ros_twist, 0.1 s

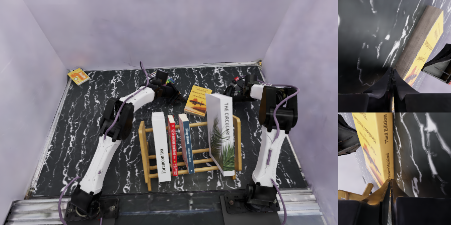R 467 -237 23, 36 77 -53, -21 -48 -85, 0. L 511 -87 10, 33 -70 -63, 29 -57 77, 0. Camera -119 4 830, 56 -1 -83, -4 -100 -2

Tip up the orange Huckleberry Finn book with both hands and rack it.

right_twist: {linear: {x: 0.020, y: 0.024, z: -0.009}, angular: {x: -0.02, y: 0.01, z: -0.05}}
right_gripper: {position: 0.000}
left_twist: {linear: {x: -0.008, y: -0.011, z: -0.010}, angular: {x: 0.00, y: 0.00, z: 0.00}}
left_gripper: {position: 0.000}
